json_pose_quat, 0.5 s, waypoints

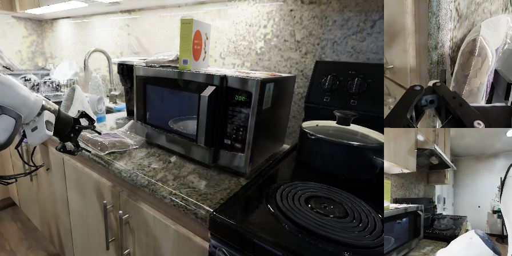R 601 329 44, 76 15 -63, 62 15 77, 62. Camera 333 -433 336, 65 70 -29, 74 -67 5
{"arm": {"position": [0.601, 0.329, 0.044], "rotation": [0.276, 0.562, 0.708, 0.327], "gripper": 0.062}}

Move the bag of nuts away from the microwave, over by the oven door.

{"arm": {"position": [0.581, 0.326, 0.069], "rotation": [0.245, 0.535, 0.734, 0.338], "gripper": 0.006}}
